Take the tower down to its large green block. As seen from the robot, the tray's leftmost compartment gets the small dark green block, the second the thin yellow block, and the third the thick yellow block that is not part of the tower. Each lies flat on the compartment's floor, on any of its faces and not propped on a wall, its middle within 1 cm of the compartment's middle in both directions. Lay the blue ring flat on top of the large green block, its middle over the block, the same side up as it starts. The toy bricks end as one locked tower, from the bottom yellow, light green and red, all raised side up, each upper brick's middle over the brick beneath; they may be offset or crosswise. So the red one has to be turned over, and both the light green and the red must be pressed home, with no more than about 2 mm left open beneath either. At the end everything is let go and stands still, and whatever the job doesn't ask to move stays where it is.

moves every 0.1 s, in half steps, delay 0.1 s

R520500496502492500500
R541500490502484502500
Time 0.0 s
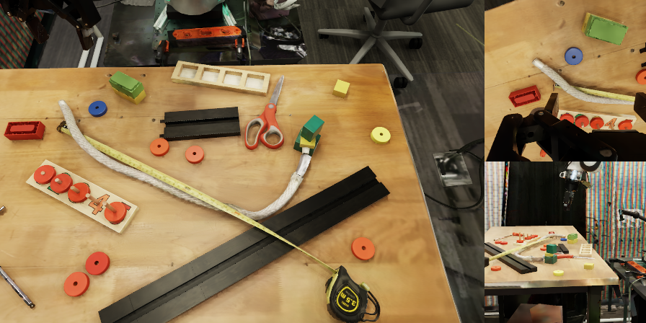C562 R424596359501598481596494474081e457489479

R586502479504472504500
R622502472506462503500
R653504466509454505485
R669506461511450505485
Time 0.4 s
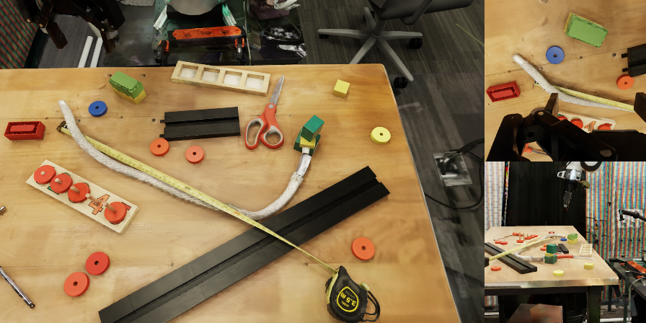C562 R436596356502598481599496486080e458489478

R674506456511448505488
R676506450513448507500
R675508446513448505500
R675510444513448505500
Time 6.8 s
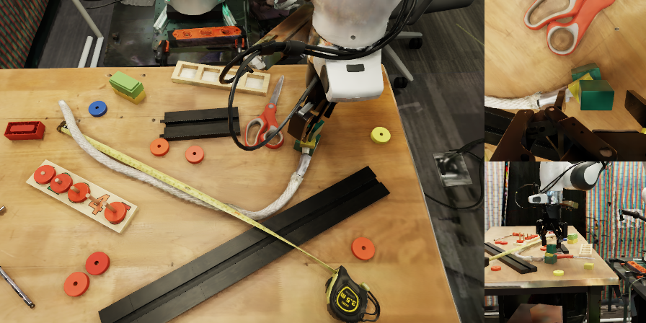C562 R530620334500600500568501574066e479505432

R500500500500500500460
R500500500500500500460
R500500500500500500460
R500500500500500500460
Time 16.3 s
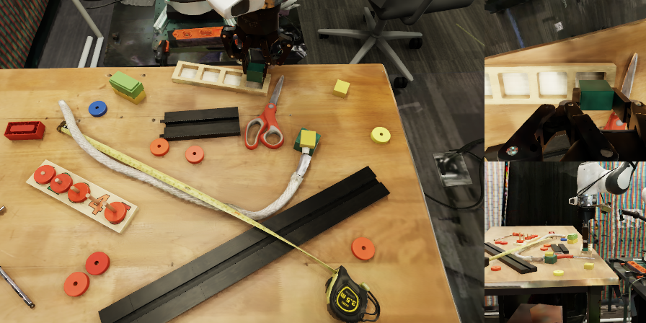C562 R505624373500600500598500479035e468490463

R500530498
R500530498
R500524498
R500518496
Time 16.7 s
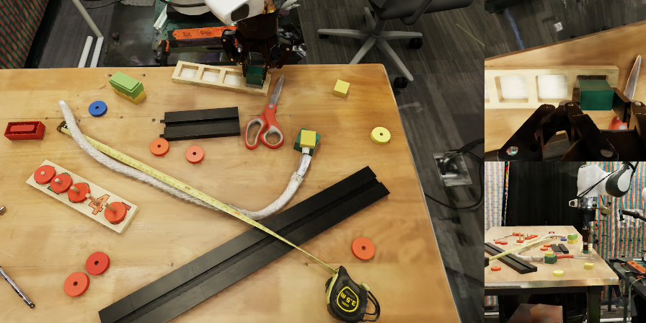C562 R505627373500600500598500479035e469491462

R502514496
R500510496
R500510496
R500510496
R500510496
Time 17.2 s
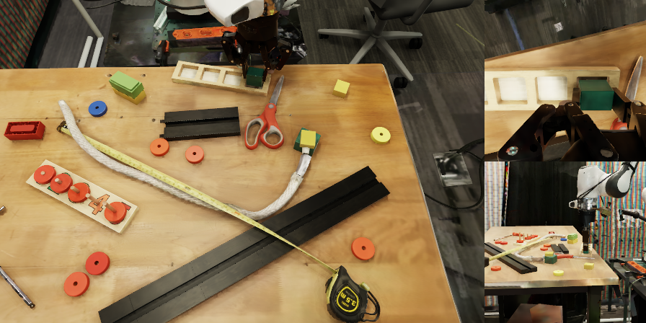C562 R505628373500600500598500479035e469491461

R500508496
R500504496
R500500496
R499496494
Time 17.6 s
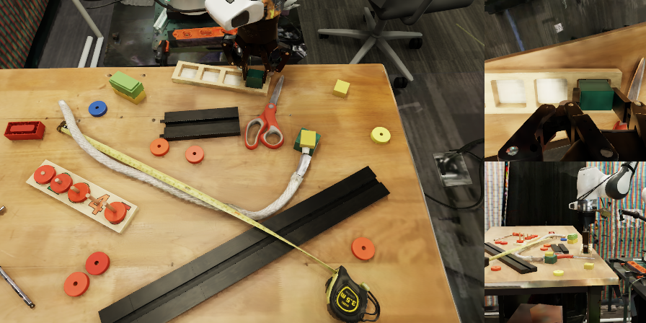C562 R505629374500600500598500479034e469491460

R499496494
R500496496
hold
hold
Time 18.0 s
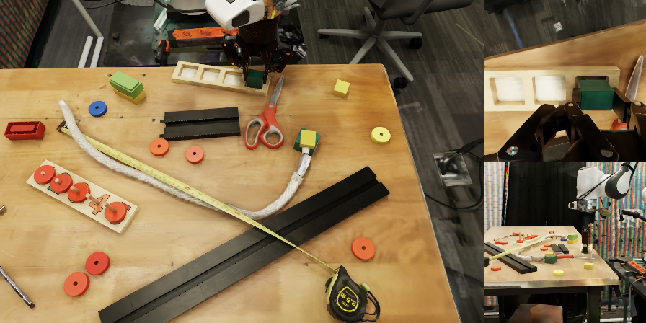C562 R505629373500600500598500479034e469491459

hold
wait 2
R498500502500500500518
R498500502500500500518
R498500502500500500518
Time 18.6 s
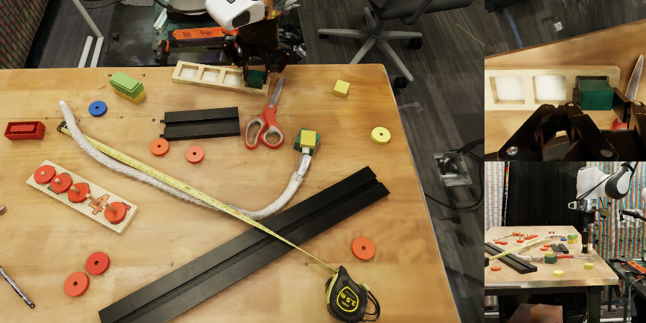C562 R505629373500600500598500479038e469491459

R498500502500500500511
hold
hold
hold
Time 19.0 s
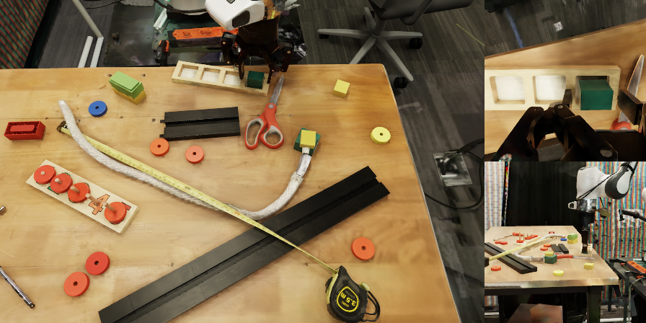C562 R505629373500600500598500479052e469491460

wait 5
R498476502
R498454502
R521428466500498500507
R543408429500498500507
R571418382500496500505
R592440352
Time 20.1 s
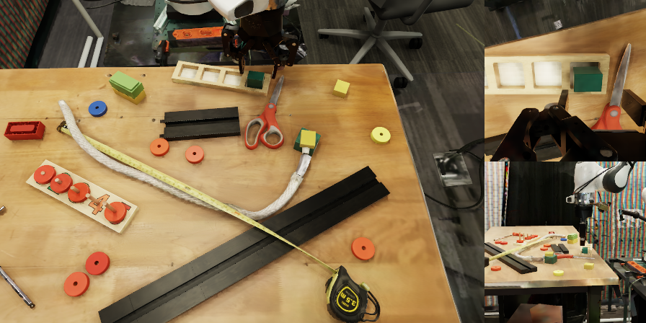C562 R506622370500600500598500479060e469491462

R602478339
R608510334
R600534351
R591542368506500501500
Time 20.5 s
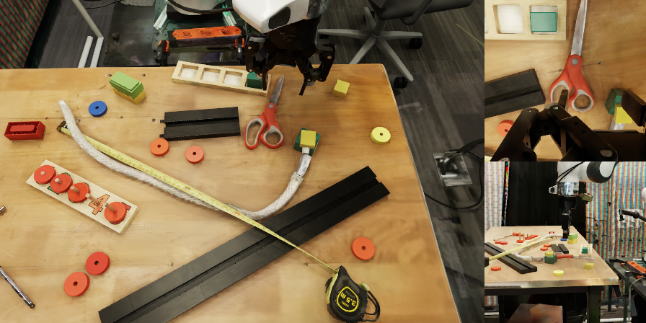C562 R518613348500600498598499482060e473495448

R570544400
R555540428
R540526456
R530514475
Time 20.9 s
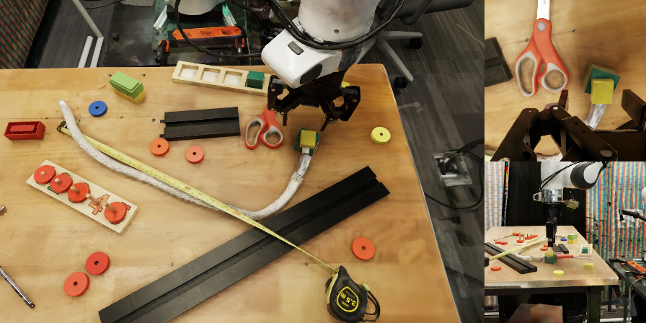C562 R526619334500600500598500482060e479503434

R523502488
R519496494
R518494496
R518496498
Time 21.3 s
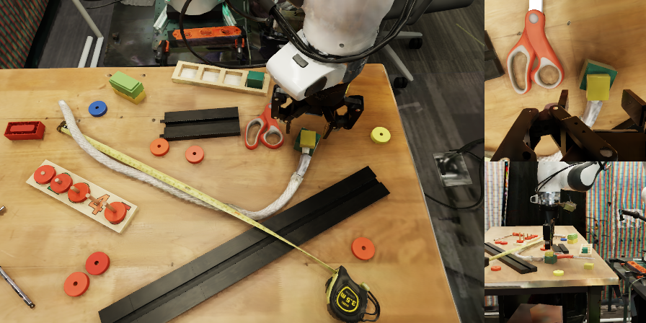C562 R527621332500600500598500482060e480505431

R516498498
R510502497
R504504498
hold
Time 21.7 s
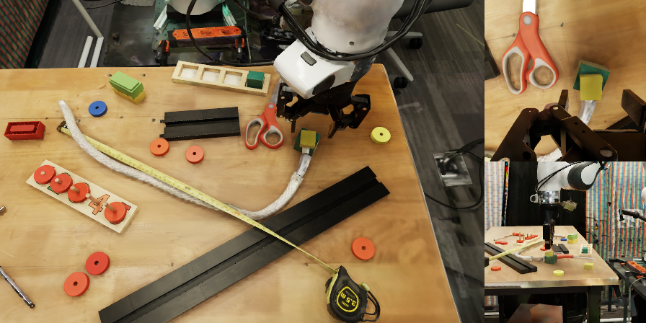C562 R529620332500600500598500482060e481506431

hold
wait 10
R500506500500496500500
R500514500
R502518500
